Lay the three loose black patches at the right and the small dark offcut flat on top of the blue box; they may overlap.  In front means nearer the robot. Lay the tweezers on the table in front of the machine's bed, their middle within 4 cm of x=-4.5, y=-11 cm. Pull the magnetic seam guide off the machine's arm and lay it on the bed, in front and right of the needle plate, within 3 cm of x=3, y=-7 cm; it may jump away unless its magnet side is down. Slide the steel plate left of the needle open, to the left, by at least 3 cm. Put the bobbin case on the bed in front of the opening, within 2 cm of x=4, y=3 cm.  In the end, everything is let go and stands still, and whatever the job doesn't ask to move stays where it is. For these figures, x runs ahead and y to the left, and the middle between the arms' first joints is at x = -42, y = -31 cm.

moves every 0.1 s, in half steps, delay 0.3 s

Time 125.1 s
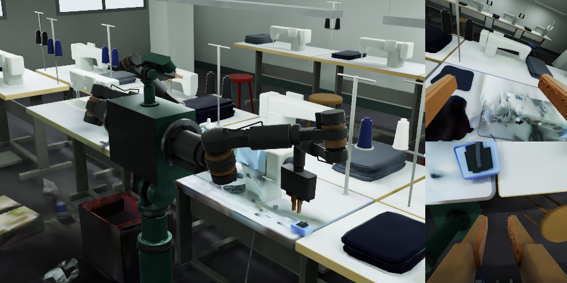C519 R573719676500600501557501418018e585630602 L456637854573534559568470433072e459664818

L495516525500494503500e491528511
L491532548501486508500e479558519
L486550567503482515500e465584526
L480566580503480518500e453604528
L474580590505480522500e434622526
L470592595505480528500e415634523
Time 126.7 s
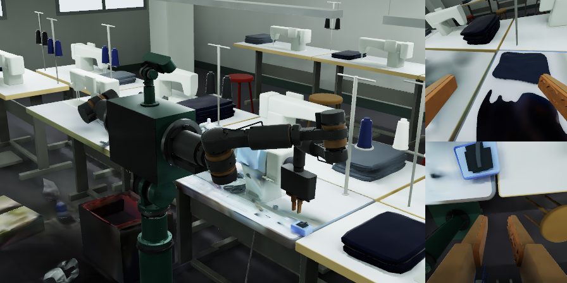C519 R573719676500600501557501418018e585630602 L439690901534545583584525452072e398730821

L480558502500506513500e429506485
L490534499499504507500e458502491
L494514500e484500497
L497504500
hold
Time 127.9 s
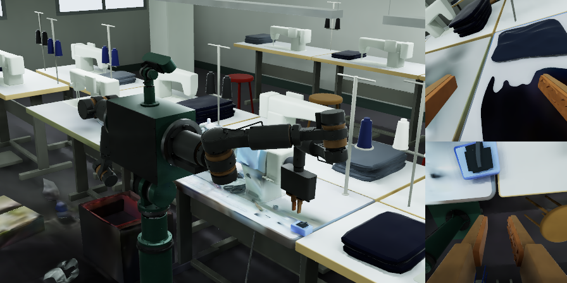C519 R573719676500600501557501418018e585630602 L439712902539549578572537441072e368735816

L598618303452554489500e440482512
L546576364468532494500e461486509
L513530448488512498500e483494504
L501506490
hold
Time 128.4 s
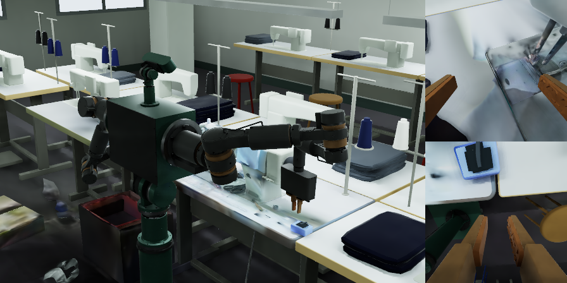C519 R573719676500600501557501418018e585630602 L477738858578556527530503405072e354731819

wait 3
L500502500
L503504500
L503504500
L501504498
L501506498
L503506500
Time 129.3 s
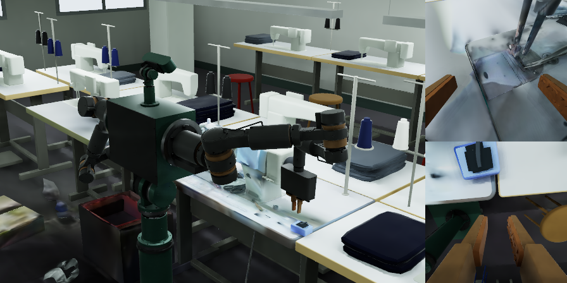C519 R573719676500600501557501418018e585630602 L478741854579557523528500404072e352731819

L503504500
L503504500500500500460
L503504500500500500460
L503504500500500500460
L503504500500500500462
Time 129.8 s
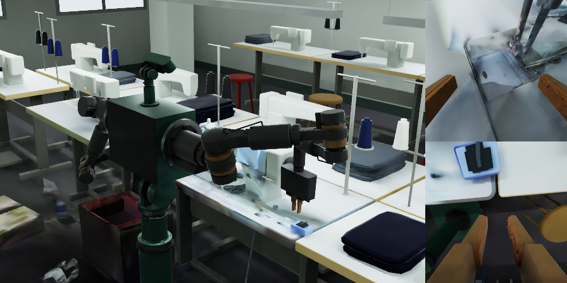C519 R573719676500600501557501418018e585630602 L478742854579557523528500404068e352731819

L501506498500500500473
L500506500500500500485
L502504501500500500495
L502502501500500500490
L503502503500500500491
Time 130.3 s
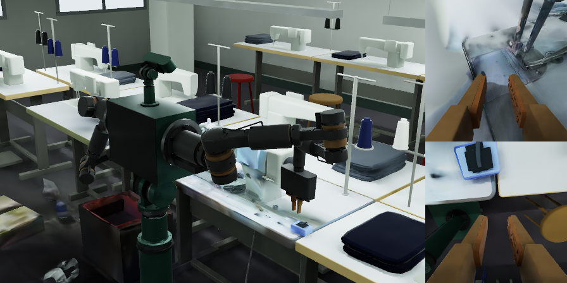C519 R573719676500600501557501418018e585630602 L479743854579557523528500404018e352731818

L503504503
L503504503
L504504501
L503502503
L503502503
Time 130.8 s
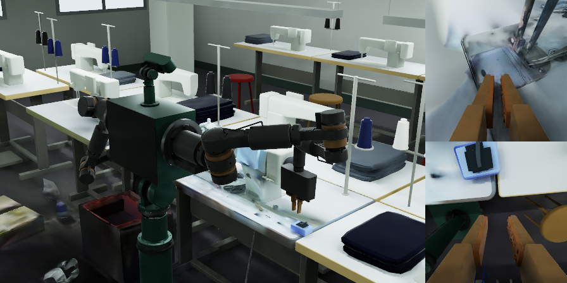C519 R573719676500600501557501418018e585630602 L479745855579557523528500404005e352732818

L502504501
L502504501
L502506501
L502506501
L500500500
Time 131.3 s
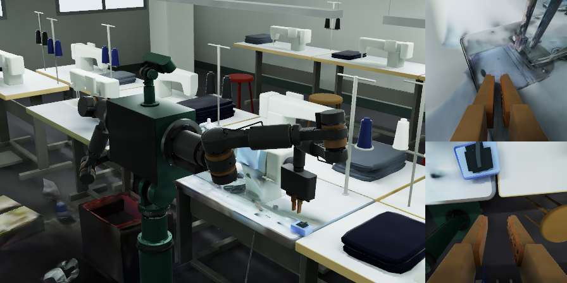C519 R573719676500600501557501418018e585630602 L480746855579557523528499404004e353732818

L500500500
hold
hold
L500504500
L500508500
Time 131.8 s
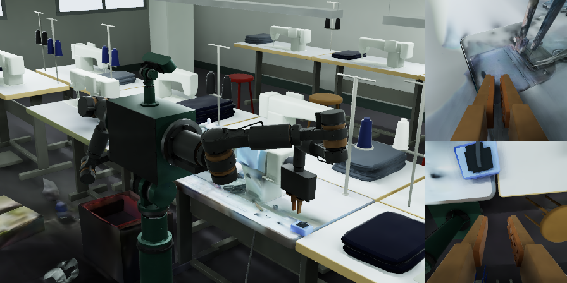C519 R573719676500600501557501418018e585630602 L480746855579557523528500404004e353732818

L492506509
L485504518
L481502523
L481502523
L481502523
L479502522
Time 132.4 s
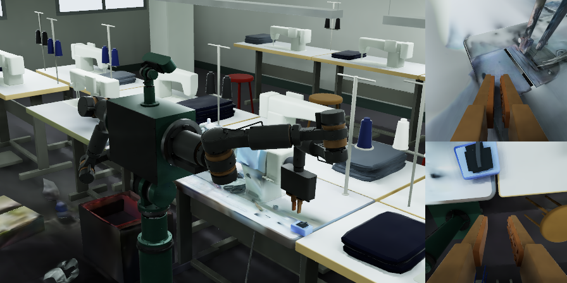C519 R573719676500600501557501418018e585630602 L480746857580556522528499404004e352731819

L479502522
L482502521
L483470499500494500500
L482440475499486502500
L495442454499476502512
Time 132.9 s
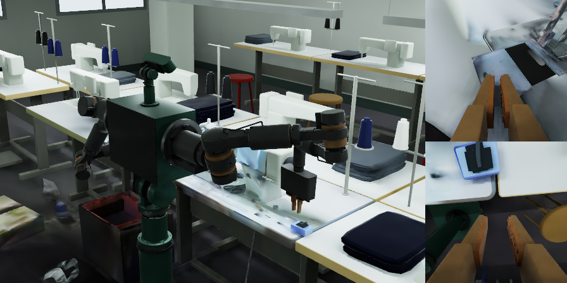C519 R573719676500600501557501418018e585630602 L474746863580556522528499404004e347728822

L504454446500468500512
L506458440497466497515
L506458440496466499509
L506460440496468499513
L507458438496468499509
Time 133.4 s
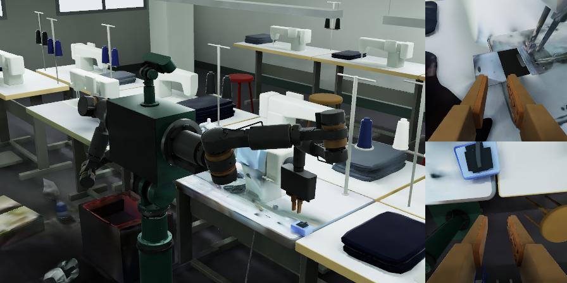C519 R573719676500600501557501418018e585630602 L470736855570560539547501412019e357736809

L506460440497466500513
L509458440498468499509
L507460438497468500513
L506460440497466500510
L506474465498482499500e556482437
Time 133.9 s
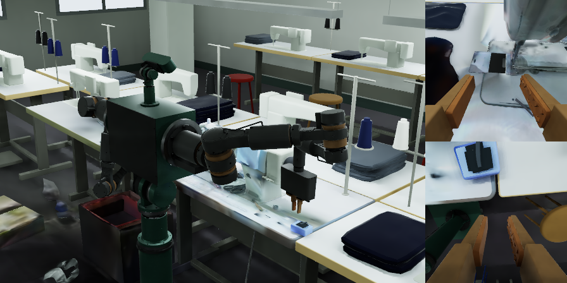C519 R573719676500600501557501418018e585630602 L470725841554561558573501432041e385742786

L505490488e517492467
hold
hold
hold
L503502500500498500500e503498500
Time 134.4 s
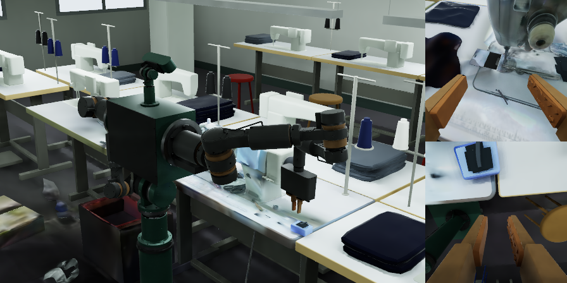C519 R573719676500600501557501418018e585630602 L471718831543561566584500445053e401739772

L511508496499494502500e510498501
L521512491499490502500e517494501
L529518488499484502500e524492502
L534524484499480504500e533490501
L540526484500476503500e538488501
L543528484502472501500e540486502
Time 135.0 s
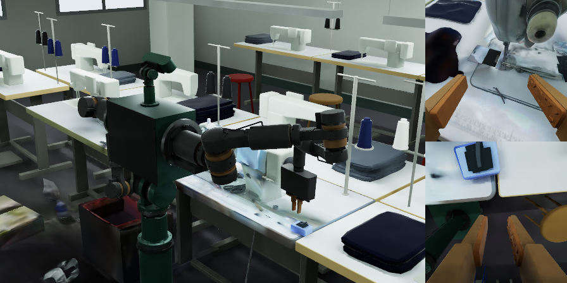C519 R573719676500600501557501418018e585630602 L473720830540562568586500449053e402739771

L541532485503470503500e544484503
L537532487506468502500e544482503
L533530489510468501500e543480502
L530528489511470499500e541480501
L525528489511470499500e541478501
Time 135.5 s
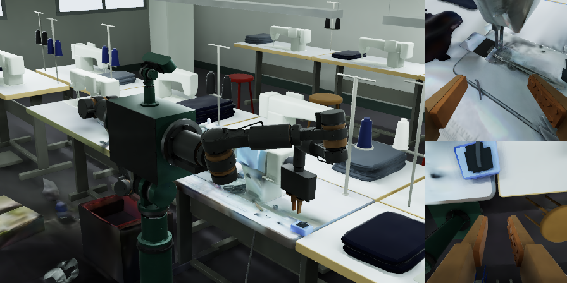C519 R573719676500600501557501418018e585630602 L484729825519563576597503474053e412735772

L519524493514472499500e538478501
L515518494514476499500e533480501
L512516495513480497500e530482502
L510510498511484496500e523486501
L507506498508490499500e516488500
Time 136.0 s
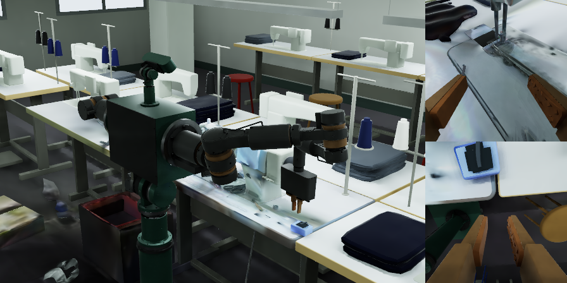C519 R573719676500600501557501418018e585630602 L490737823497554584600503502053e423730772

L504504498506494500500e510494501
Le503498500
hold
hold
hold
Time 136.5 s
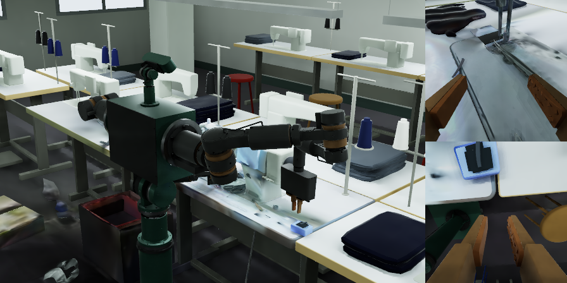C519 R573719676500600501557501418018e585630602 L492740822488547587599500513053e428727773

hold
L514504527e507496514
L534514578e521488544
L535514589e524486549
L517504548e512492526
L504500511
hold
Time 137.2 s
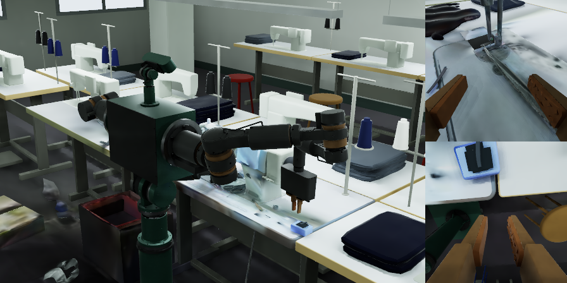C519 R573719676500600501557501418018e585630602 L496741831488547587599500514053e430726776

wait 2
L502500501
L502502501
L502504501
L502504501
L502504501
L502504501
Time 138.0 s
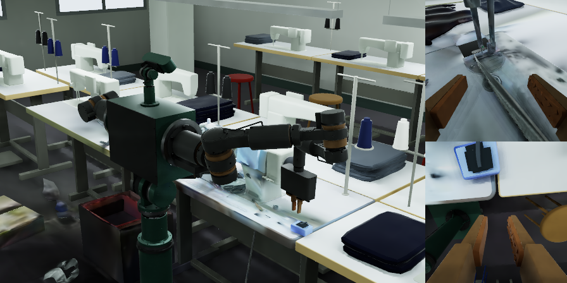C519 R573719676500600501557501418018e585630602 L497742835488547588599500514053e431725779

L502504501
L500504500
L502504501
L502506501
L500504500
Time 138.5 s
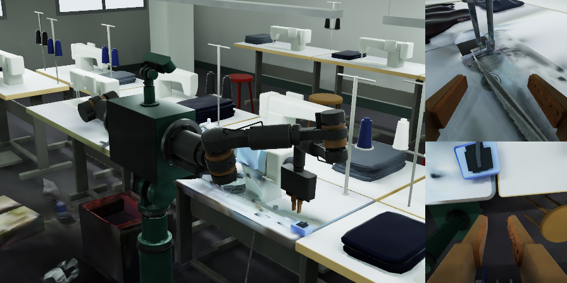C519 R573719676500600501557501418018e585630602 L497743835488547588599500514053e431725779

L500504500
L502504501
L502504501
L502504501
L502504501
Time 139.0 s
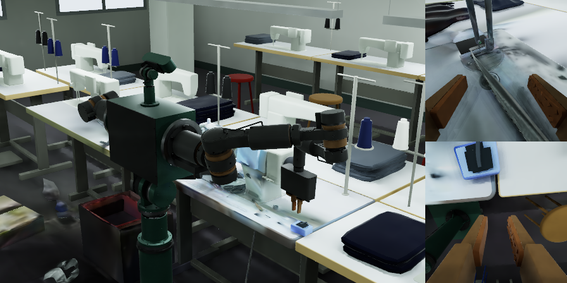C519 R573719676500600501557501418018e585630602 L498744836488547588599500514053e431725779

L502504501
L500506500
L500504500
L500504500
L502504501
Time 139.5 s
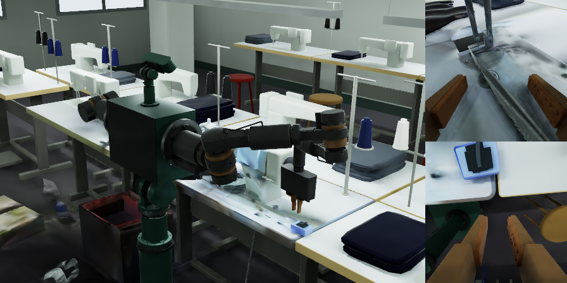C519 R573719676500600501557501418018e585630602 L498745836488547588599500514053e431725780

L502506501
L500506500
L500500500
L500500500
hold
